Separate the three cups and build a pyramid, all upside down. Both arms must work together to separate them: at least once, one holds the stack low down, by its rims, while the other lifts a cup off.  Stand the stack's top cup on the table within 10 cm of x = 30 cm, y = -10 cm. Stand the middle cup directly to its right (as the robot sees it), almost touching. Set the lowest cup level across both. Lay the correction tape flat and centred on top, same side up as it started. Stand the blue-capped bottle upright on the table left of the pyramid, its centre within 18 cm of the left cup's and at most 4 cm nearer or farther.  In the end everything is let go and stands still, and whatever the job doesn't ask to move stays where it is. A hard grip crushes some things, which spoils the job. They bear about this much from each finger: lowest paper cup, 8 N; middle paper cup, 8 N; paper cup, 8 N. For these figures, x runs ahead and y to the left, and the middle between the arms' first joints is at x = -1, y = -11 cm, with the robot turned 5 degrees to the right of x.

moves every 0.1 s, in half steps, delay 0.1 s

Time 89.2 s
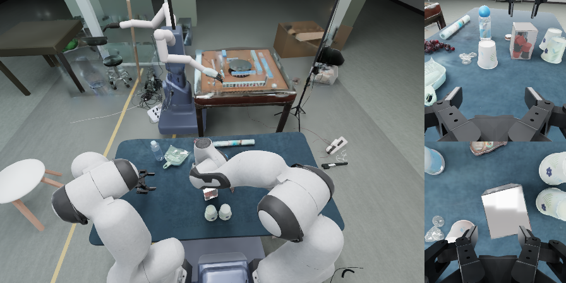C551 R485743378499600500505500400056e550620299 L414749378585547523526500404085e416627311

R454502557
R454508555
R456512555
R474510534
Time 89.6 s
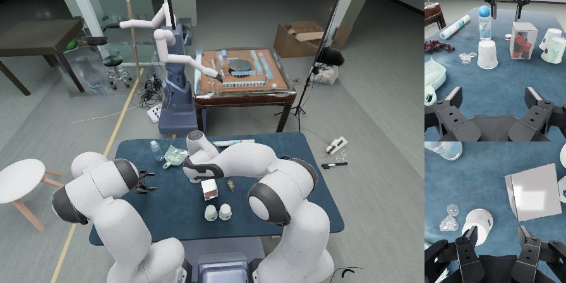C551 R476744389499600500505500400056e546626308 L414749378585547523526500404085e416627311

R478516527
R480520523
R474526528
R483520521
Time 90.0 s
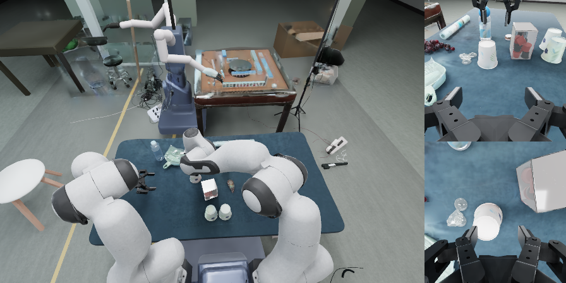C551 R472748395500600499505500400056e543631314 L414749378585547523526500404085e416627311

R491514513
R491512509
R489518509
R491518511
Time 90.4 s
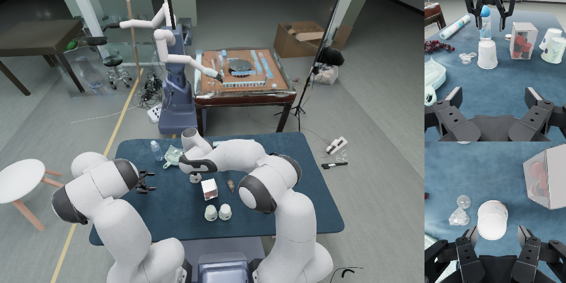C551 R470751397500600499505499400056e541634317 L414749378585547523526500404085e416627311

R491512511
R491512509
R489514507
R493514508
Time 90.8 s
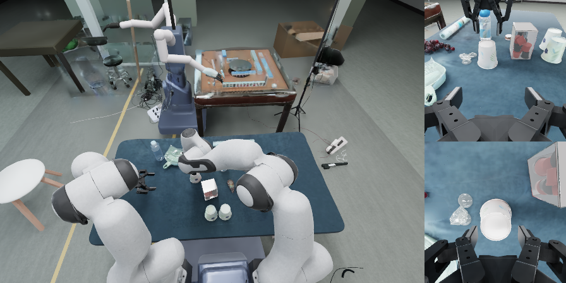C551 R469753398500600499505499400056e540636319 L414749378585547523526500404085e416627311

R496506506
R498502502
hold
hold
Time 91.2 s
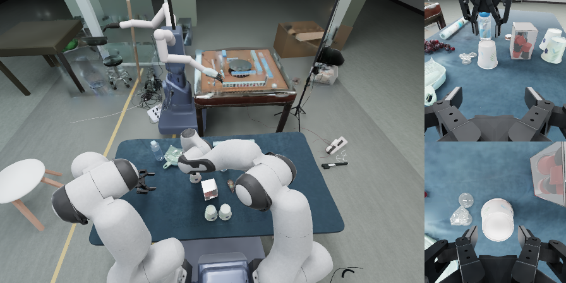C551 R469754399500600499505499400056e540638321 L414749378585547523526500404085e416627311

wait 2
R496520500
R496538500
R496552502
R500550502
R500542504
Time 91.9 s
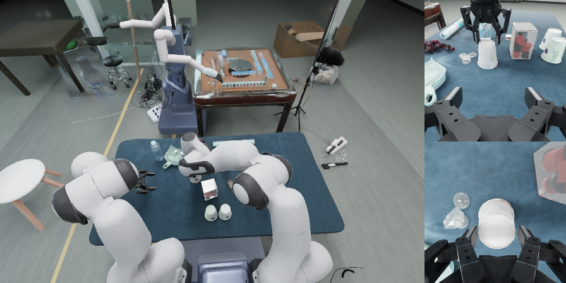C551 R468763399500600499505499400056e538641323 L414749378585547523526500404085e416627311

R498542502
R498534502
R498524502
R500506502
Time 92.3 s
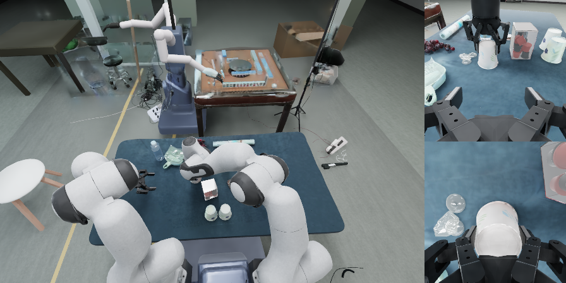C551 R468769399500600499505499400056e537643325 L414749378585547523526500404085e416627311

R500506502
R502476500
R502448498
R507410490
R509396481
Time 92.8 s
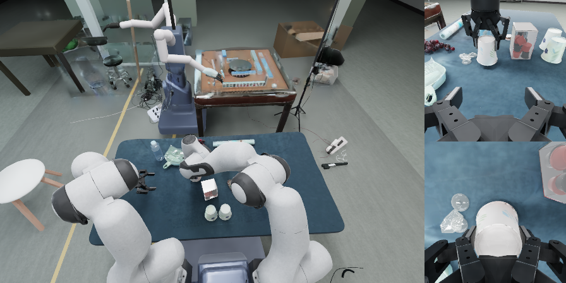C551 R468760399500600500505500400056e539639321 L414749378585547523526500404085e416627311

R514400477
R514404477
R511418481
R509428483
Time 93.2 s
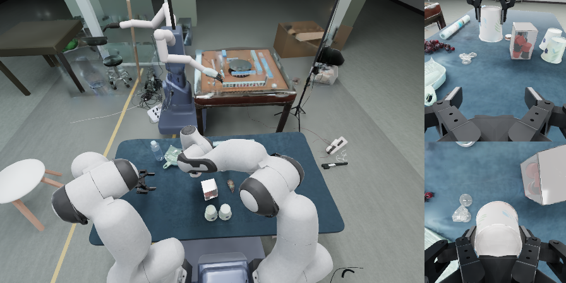C551 R471739395500600500505500400056e542630313 L414749378585547523526500404085e416627311

R505466490
R502494494
R500508498
hold
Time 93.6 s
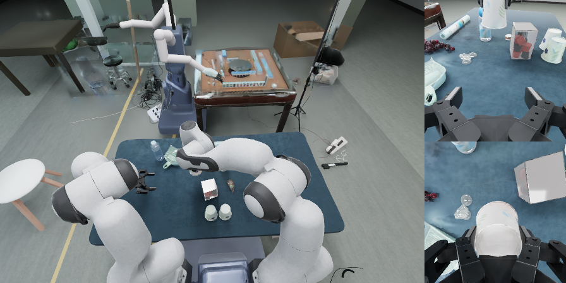C551 R471735394500600500505500400056e544627309 L414749378585547523526500404085e416627311

hold
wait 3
R514500477
R525500456
R536500438
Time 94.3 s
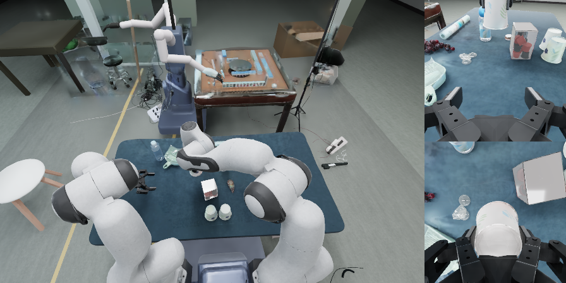C551 R474735390500600499505499400056e545625306 L414749378585547523526500404085e416627311

R536498438
R536502440
R536502442
R536502440
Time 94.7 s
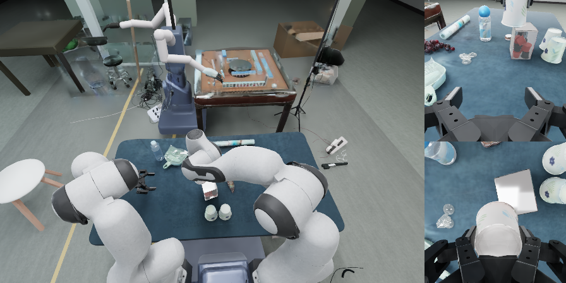C551 R481735377500600499505499400056e549619295 L414749378585547523526500404085e416627311

R536500440
R536498440
R536500442
R536502440
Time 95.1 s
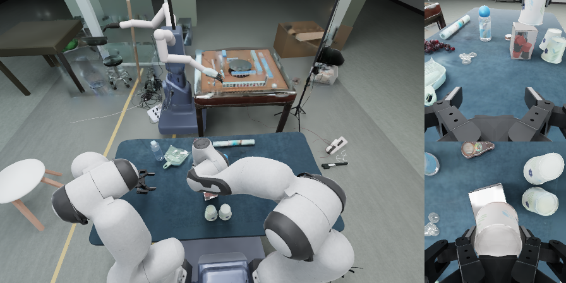C551 R488735365500600499505499400056e553614283 L414749378585547523526500404085e416627311

R536502440
R534506440
R534510442
R532522444
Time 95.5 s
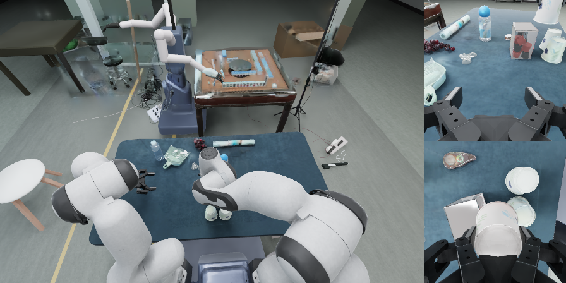C551 R496736353500600499505499400056e556612272 L414749378585547523526500404085e416627311

R529528450
R516520471
R511518479
R511518481
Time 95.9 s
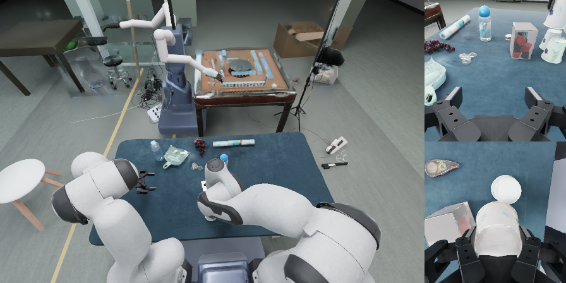C551 R500740345500600499505499400056e557612265 L414749378585547523526500404085e416627311

R516522475
R511518479
R503506490
R500508496
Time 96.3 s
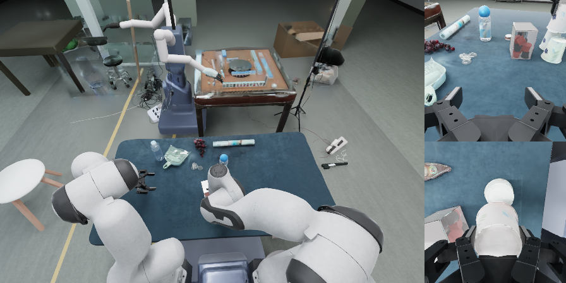C551 R503744341500600499505499400056e558612264 L414749378585547523526500404085e416627311

R500512498
R500518496
R500518498
R500514500
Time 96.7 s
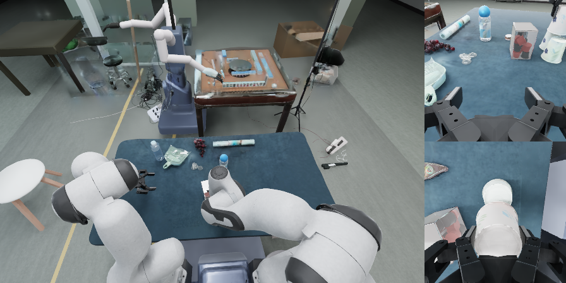C551 R503747340500600499505499400056e557612265 L414749378585547523526500404085e416627311

R500514500
R500510500
R500506500
hold
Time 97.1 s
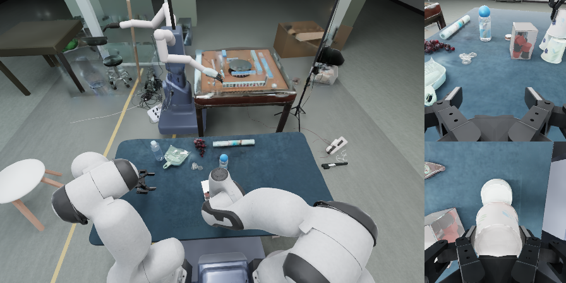C551 R504749340500600499505499400056e557612267 L414749378585547523526500404085e416627311

hold
hold
R500500502500500500511
R500500500500500500511
R500466500500500500508
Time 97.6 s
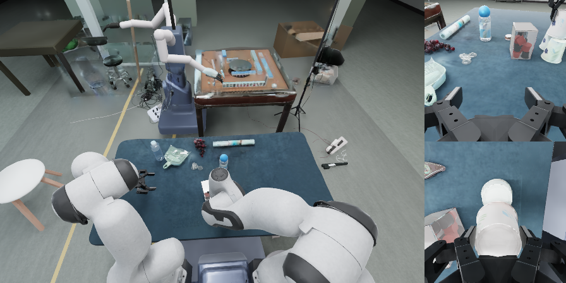C551 R504748340500600499505499400067e558612265 L414749378585547523526500404085e416627311

R500432500
R503418508500508500500
R509434517498516500500
R518476535498526500500
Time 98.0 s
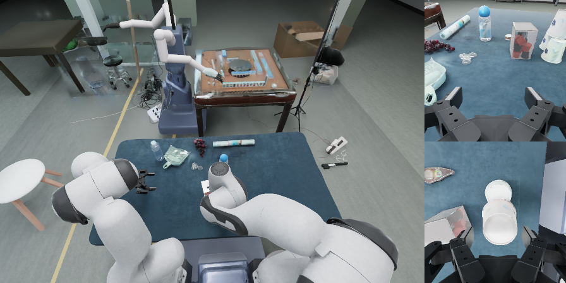C551 R504735342500600500499500400067e560612258 L414749378585547523526500404085e416627311

R523494546498534500500
R521502547500538500500
R519504547500536500500
R519506545500536500500
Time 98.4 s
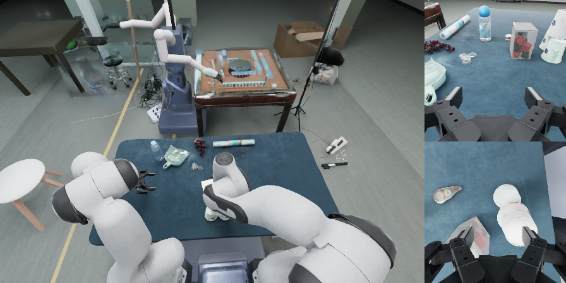C551 R509734351500600500473500404067e559612262 L414749378585547523526500404085e416627311

R519510545498538500500
R519520547500538500500
R521526551500536500500
R523540552500536500493
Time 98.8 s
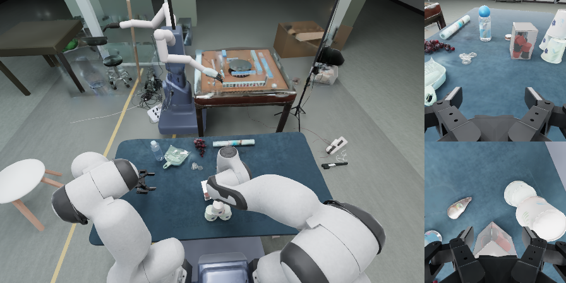C551 R514738361499600500447500415067e557612271 L414749378585547523526500404085e416627311

R523546552500536500493
R521548549500536498495
R519546547500536498500
R519546549500536500500
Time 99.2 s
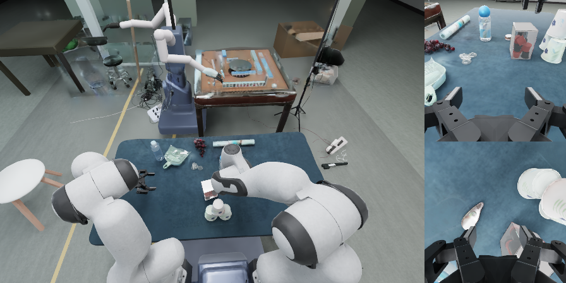C551 R519747371500600500426500433060e557614285 L414749378585547523526500404085e416627311

R521548549500536500500
R514530529500520500500
R510524527500518500500
R508520525500522500500
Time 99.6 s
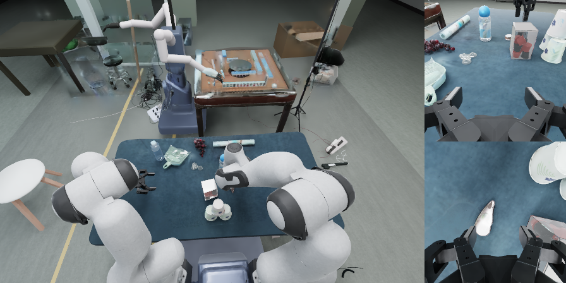C551 R522754378500600500414500449060e558617297 L414749378585547523526500404085e416627311

R514528529500522500500
R509524523500512500500
R505514514500510500500
R505510512500510498500
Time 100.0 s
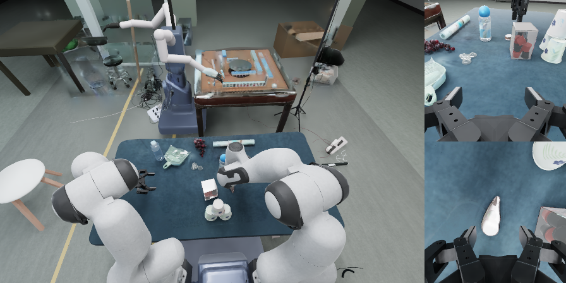C551 R524759382499600500409499460060e558620302 L414749378585547523526500404085e416627311

R507514515500510498500
R505514514500508500500
R503510512500508500500
R505510510500508500500
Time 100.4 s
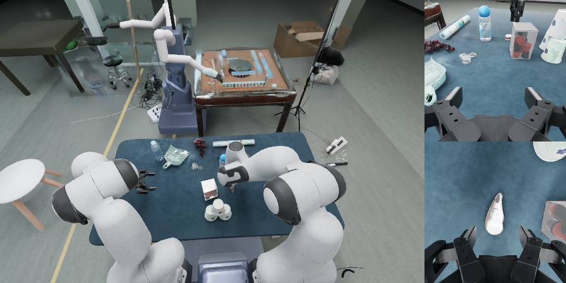C551 R525761384500600500406500466060e558621304 L414749378585547523526500404085e416627311

R505512510500508500500
R503510510500506500500
R502506506
hold
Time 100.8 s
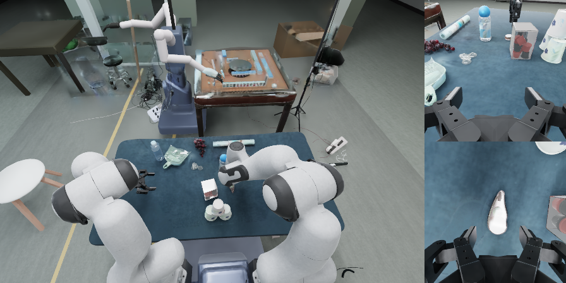C551 R526763386500600500405500470060e558622306 L414749378585547523526500404085e416627311

hold
hold
hold
hold
hold
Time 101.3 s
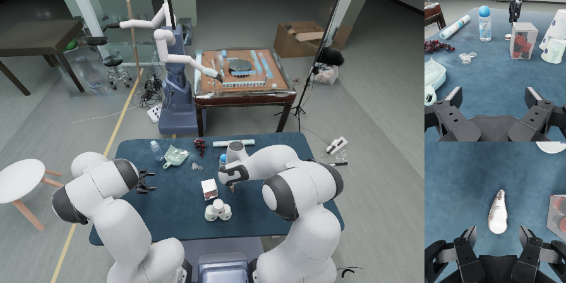C551 R526763386500600500405500470060e558623307 L414749378585547523526500404085e416627311

hold
R500526502500502500500
R500552502500506500500
R498568504
R498562504
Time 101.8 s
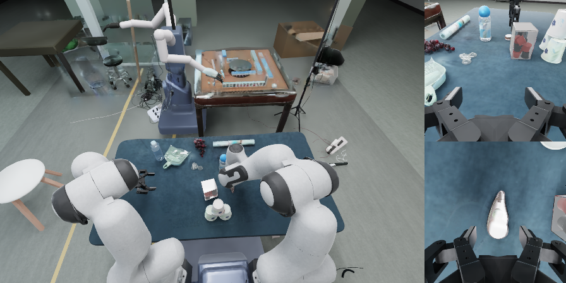C551 R526772386500600499404500472060e557625311 L414749378585547523526500404085e416627311

R500538504
R500526502
R500512502
R500504504
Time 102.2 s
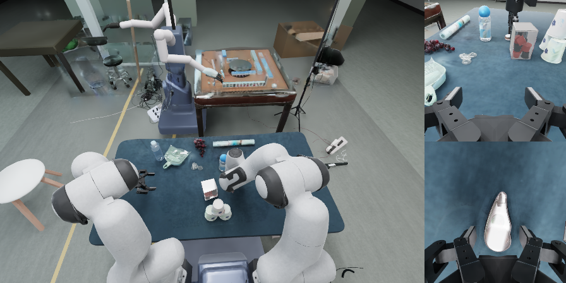C551 R526778386500600500404500472060e556629317 L414749378585547523526500404085e416627311

R498498502500500500460
R500498500500500500460
R500500500500500500460
R500498500500500500460
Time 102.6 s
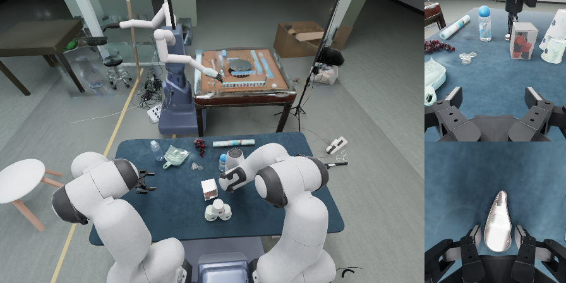C551 R526778386500600500404500472039e556629317 L414749378585547523526500404085e416627311

R500484500500500500461
R500472500500500500464
R498442496500500500464
R497424490500500502464
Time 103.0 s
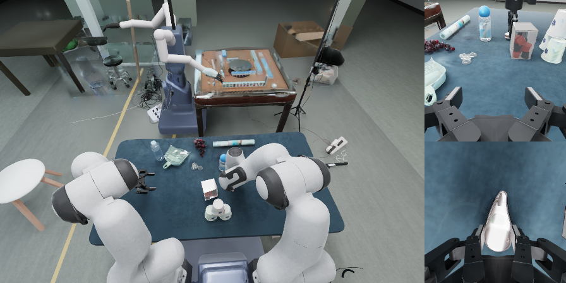C551 R525773387500600500404500472036e557626312 L414749378585547523526500404085e416627311

R493408480
R490406473
R488406469
R488406471
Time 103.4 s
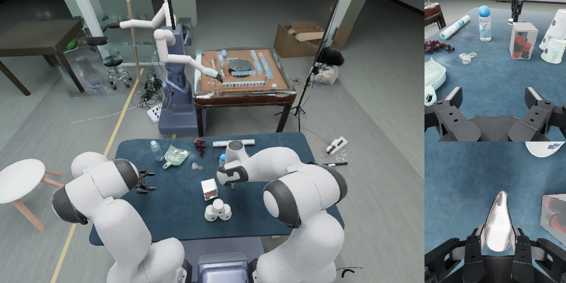C551 R523754383500600501404500472036e558618298 L414749378585547523526500404085e416627311

R492420473
R491436477
R495470488
R498494496
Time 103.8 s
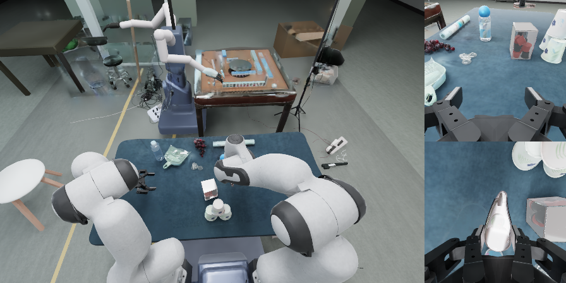C551 R522740379500600501404500472036e558614286 L414749378585547523526500404085e416627311

R500506500
hold
hold
hold
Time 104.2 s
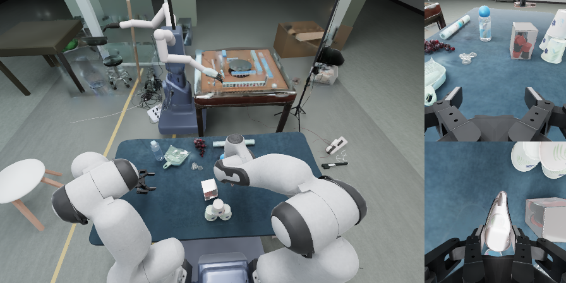C551 R522741379500600500404500472036e558614286 L414749378585547523526500404085e416627311

hold
hold
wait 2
R489484479500488500490
R479470460500478500490
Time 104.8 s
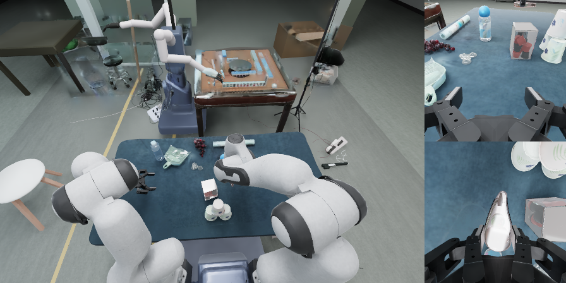C551 R521740378499600500405499469036e558613283 L414749378585547523526500404085e416627311

R468460442500472500490
R468464440500470500490
R470478442498472500490
R470482442498472500490
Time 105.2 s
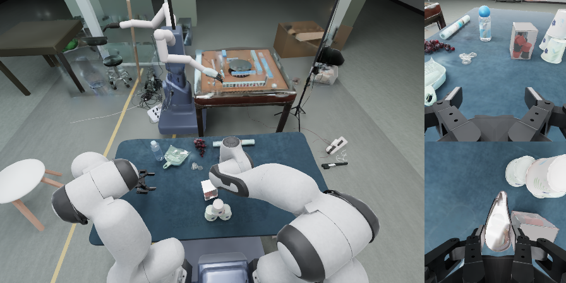C551 R515733366500600500414500449036e558612272 L414749378585547523526500404085e416627311

R466488440500472500490
R464492437500472500490
R466502436500472500490
R468504442500474500490
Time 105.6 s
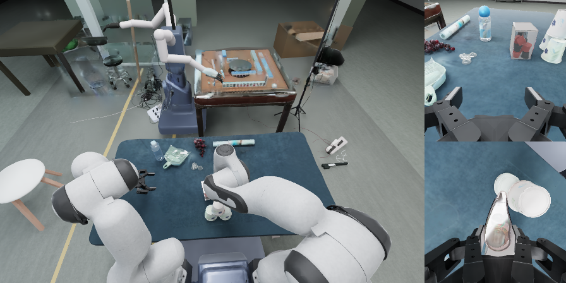C551 R507731354500600500427500432036e559612263 L414749378585547523526500404085e416627311

R480502465500486500490
R484504473500488500490
R486508475500484500490
R482510469500484500490
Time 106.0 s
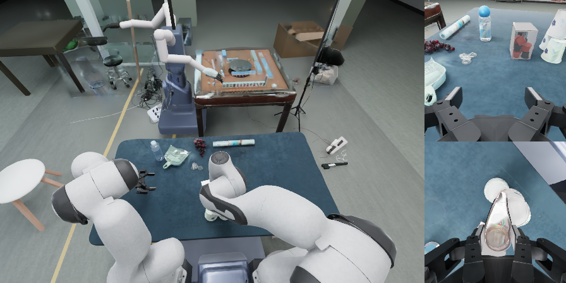C551 R504732347500600499436500423036e560612259 L414749378585547523526500404085e416627311

R486506473500488502490
R493500487
R496506496
R498512498
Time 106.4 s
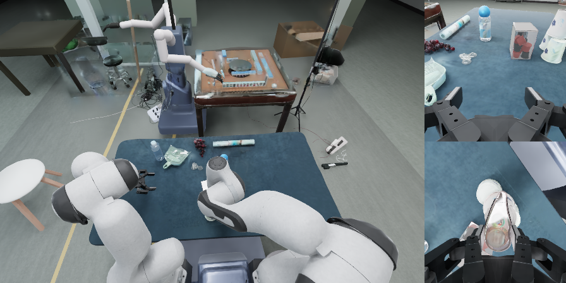C551 R502733343500600499440499420036e560612258 L414749378585547523526500404085e416627311

R496518498
R496518498
R496516498
R496514498
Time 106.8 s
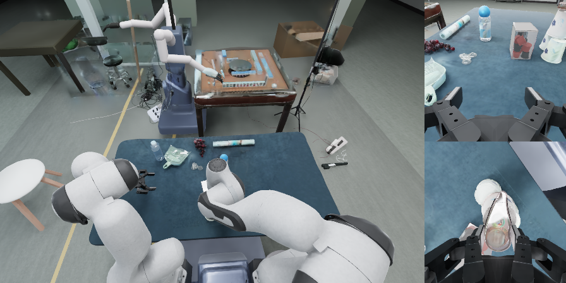C551 R501736342499600499440499420036e559612259 L414749378585547523526500404085e416627311

R496510498
R496504500
hold
hold
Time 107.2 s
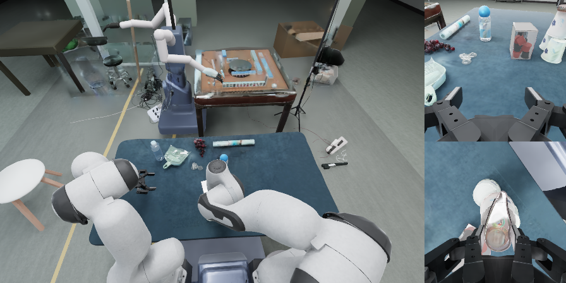C551 R501737342499600499440499420036e559612260 L414749378585547523526500404085e416627311

hold
hold
hold
R500500500500500500524
R500500500500500500524
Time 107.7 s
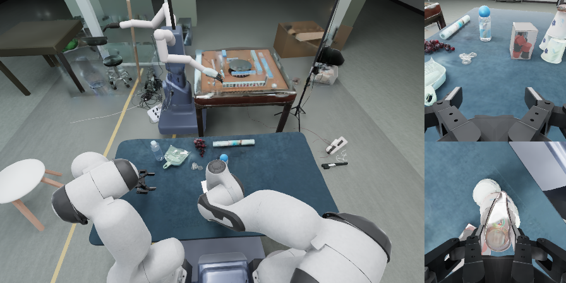C551 R501737342499600499440499420036e559612260 L414749378585547523526500404085e416627311

R501474508500500500524
R503448514500498500518
R510452537500494498509
R515478551500492498500
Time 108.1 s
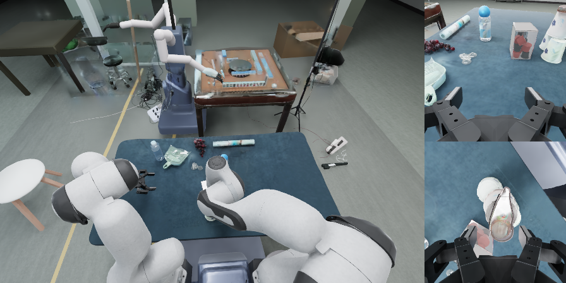C551 R501729346500600500441500419060e559612261 L414749378585547523526500404085e416627311

R516508567498492500500
R511510569498492502500
R510502567500490500515
R512502563500490500515
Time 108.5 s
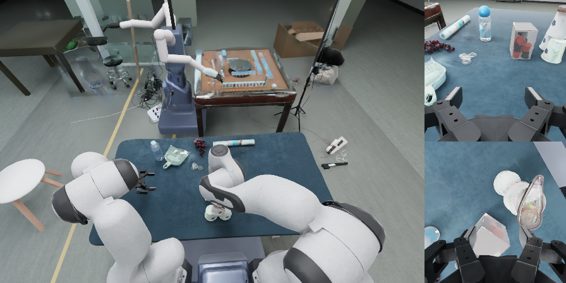C551 R504731359500600500446500416063e558612270 L414749378585547523526500404085e416627311

R512506563500490500512
R514506567500490500500
R512506565500492500500
R510506565500492500500
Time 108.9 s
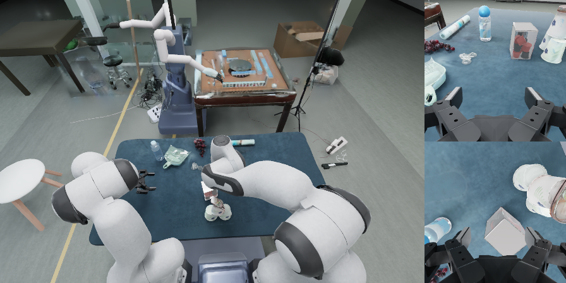C551 R507732373500600500452500412075e557613280 L414749378585547523526500404085e416627311

R512506565500490500500
R512506565498490500500
R512504565498492500500
R512502565498492500500
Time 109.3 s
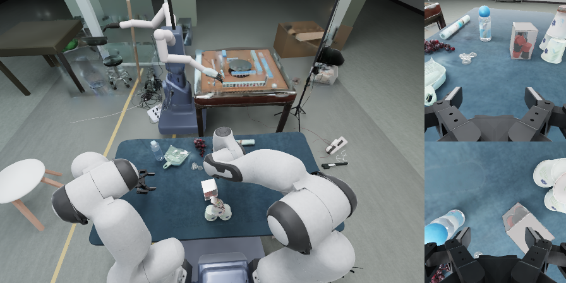C551 R509734386500600500457500410075e556616291 L414749378585547523526500404085e416627311

R512504565500490500500
R512504563500490500500
R512504565500492500500
R510504563498492500500
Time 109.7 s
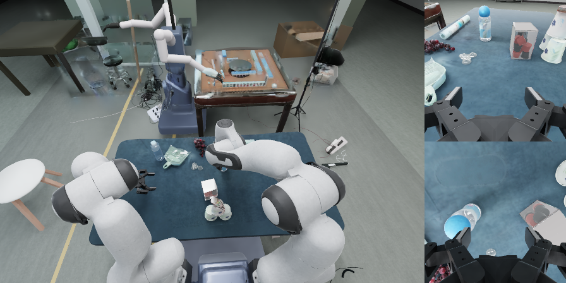C551 R512735400500600501463500407075e555620301 L414749378585547523526500404085e416627311

R505502538498494500500
R506502532498494500500
R506498530500494500500
R507500539500494500500
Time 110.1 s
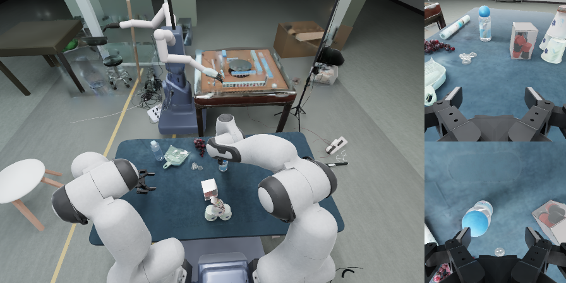C551 R513736408500600500467500406075e555623307 L414749378585547523526500404085e416627311

R506502526
R503502516
R501496514498498500500
R503498518
